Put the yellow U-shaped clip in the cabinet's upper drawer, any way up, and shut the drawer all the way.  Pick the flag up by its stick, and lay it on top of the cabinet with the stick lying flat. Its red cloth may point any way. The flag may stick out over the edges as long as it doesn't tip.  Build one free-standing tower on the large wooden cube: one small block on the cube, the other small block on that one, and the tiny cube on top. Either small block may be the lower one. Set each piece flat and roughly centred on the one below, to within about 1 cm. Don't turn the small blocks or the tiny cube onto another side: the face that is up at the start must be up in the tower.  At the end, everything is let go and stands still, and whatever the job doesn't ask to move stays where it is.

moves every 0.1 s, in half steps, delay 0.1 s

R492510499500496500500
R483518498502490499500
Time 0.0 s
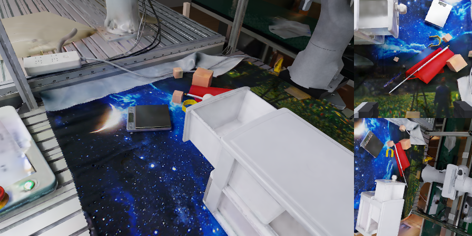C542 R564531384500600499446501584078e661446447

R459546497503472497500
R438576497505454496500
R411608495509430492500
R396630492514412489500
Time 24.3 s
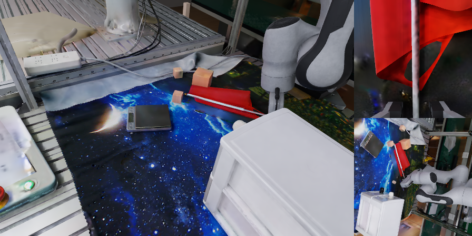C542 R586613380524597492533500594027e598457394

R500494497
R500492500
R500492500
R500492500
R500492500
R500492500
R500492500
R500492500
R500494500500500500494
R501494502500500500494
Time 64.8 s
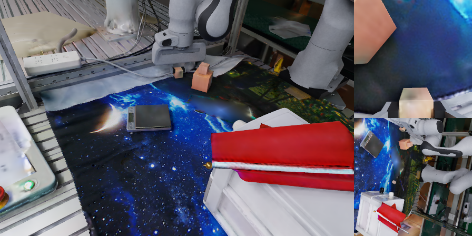C542 R510609437500600500405500469032e574465437

R500498500500500500489
R500498500500500500489
R500498500500500500494
R500498500500500500494
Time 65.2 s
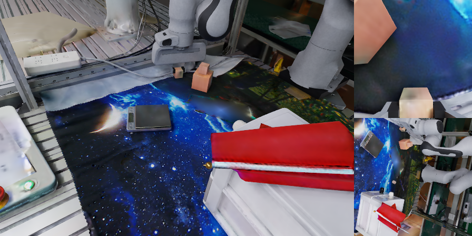C542 R510609437500600500405500469030e575465437

R500486500500500500494
R500474500500500500504
R502438499500510500500
R504408499500520500500
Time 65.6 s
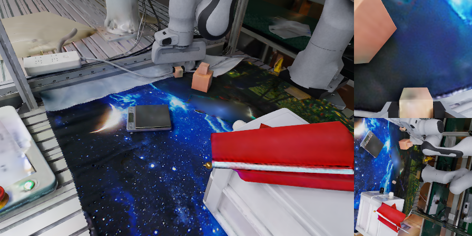C542 R509608437500600500405500469030e576464437

R509366495500540500500
R514338491498556501500
R526338481496562501500
R538352471496560501500
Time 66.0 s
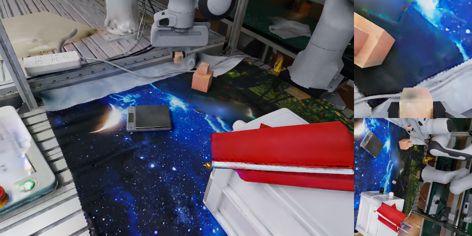C542 R509587438500600501400500493030e589453435

R560394454496556501500
R574432439496552501500
R593460424496550501500
R604472415496550501500
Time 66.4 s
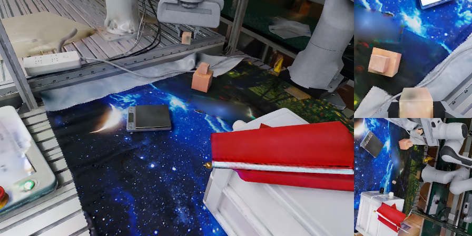C542 R518573432500600502402500520030e606445431

R593490424494540502500
R576500435494528502500
R546514458494516505500
R523526474494510505500
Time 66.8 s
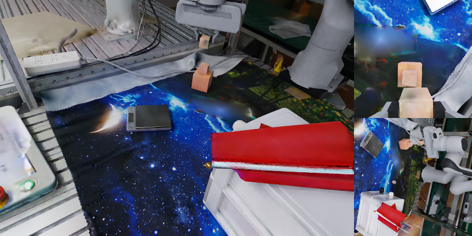C542 R531572423502600502407501536030e615442428

R505524483494506505500
R494516487494504505500
R487512487494504505500
R486508486495502504500
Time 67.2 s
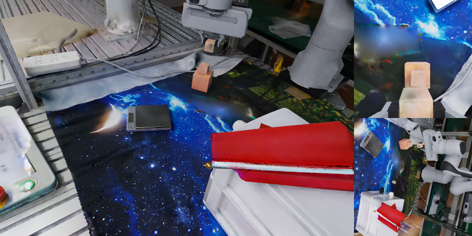C542 R534574422501600502407500537030e616441428

R486508486494502502500
R486508486494502502500
R487510487494502502500
R490510490
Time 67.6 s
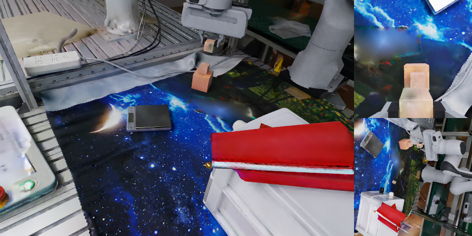C542 R533574421500600501408499539030e615441428

R492510496
R493506501
R493502504
R493498504
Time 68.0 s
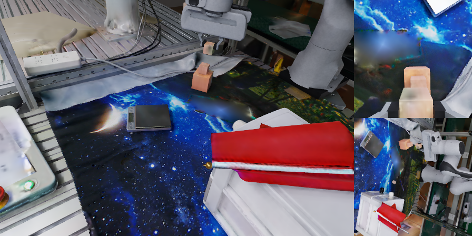C542 R532575420500600500408500539030e614442428

R494498502
hold
hold
hold
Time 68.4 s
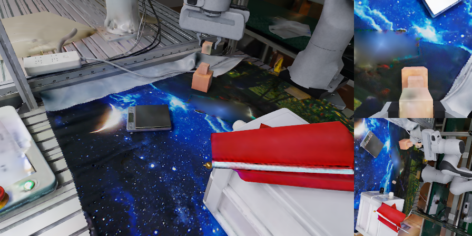C542 R532575421499600499408500538030e613442428

hold
R503510500
R501520502
R501536502
R500550503
R498552504
R498550504
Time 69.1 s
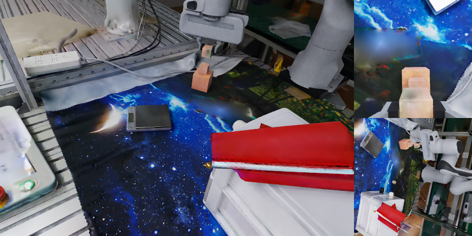C542 R532580421500600499408501539030e609443428

R497540503
R496528501
R494516499
R494506499
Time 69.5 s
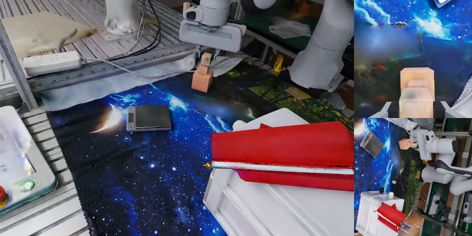C542 R532586421501600498408502539030e603445428

R496500501
R496498501
R497498503
hold
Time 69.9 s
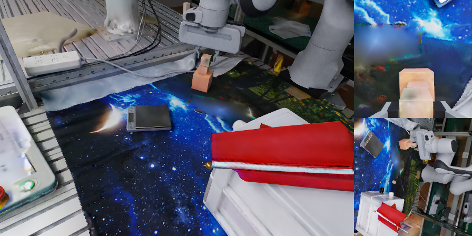C542 R532586421500600499408501538030e602446428

hold
hold
hold
hold
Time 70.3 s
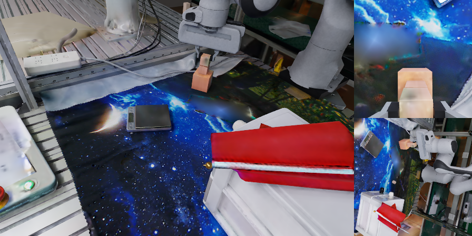C542 R531586421500600499407500538030e602446428

R502500499500500500533
R503500500500500500533
R503500500500500500524
hold
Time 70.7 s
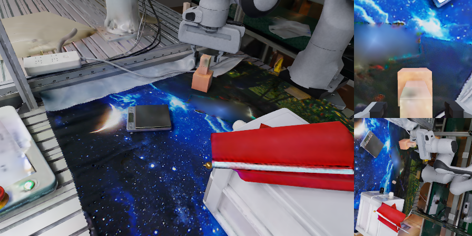C542 R531586421500600499408500538065e602446428

hold
hold
hold
hold
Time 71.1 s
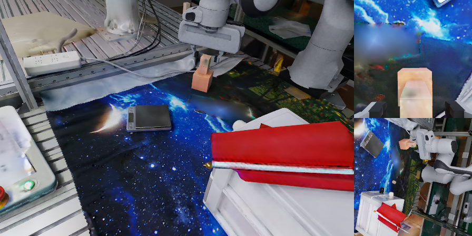C542 R532586421500600500408500538060e604445428

hold
R503488500
R500474500
R500442500
R502410499
R512400483500496500500
R521402465500492500500
R544432428499486498500
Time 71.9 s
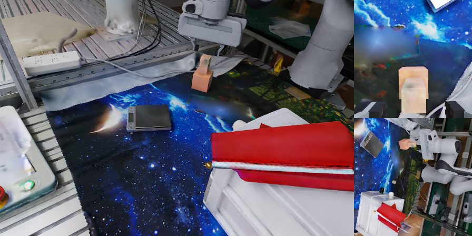C542 R531577420499600501407499537060e610443427

R566462394499482498500
R588494364497476497494
R599514349497470497494
R600522344496466498489
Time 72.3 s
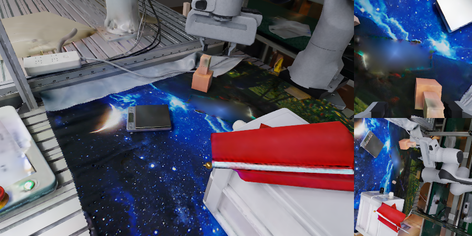C542 R540575402500600502403500524048e618441424

R597526346496464501495
R592528347496466501493
R588534348496466498507
R582548353497468497500
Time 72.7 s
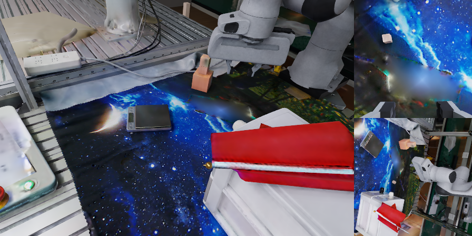C542 R555579379498600501400498505043e618442419

R576562356497470497500
R556582382499478496500
R537596406498486494500
R513590440498494494500
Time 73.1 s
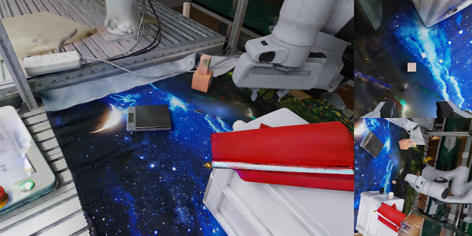C542 R567587360497600500400497491042e611445412

R495580465499498493500
R486552483
R483528488
R483510488
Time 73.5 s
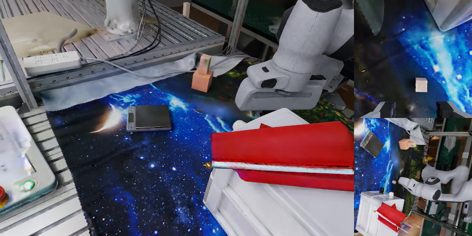C542 R569597357501600499401501490042e601450407

R484500490
R487498490
R488498492
R491500495
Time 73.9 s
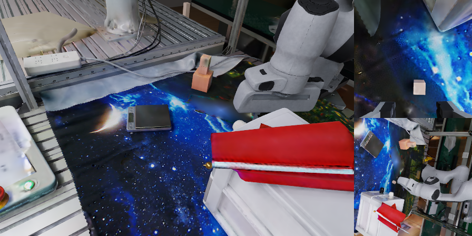C542 R567597356500600499401500490042e600450406

R493502498
R497502500
hold
hold
